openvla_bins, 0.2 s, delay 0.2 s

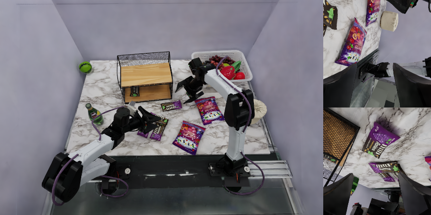R 115 -64 1014, -31 37 87, 57 81 -14, 75. L -27 71 895, 78 -27 56, 28 -65 -71, 61. Camera 954, 0 -51 -86

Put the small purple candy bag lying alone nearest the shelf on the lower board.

124 128 130 117 138 142 226 128 128 128 128 128 128 184
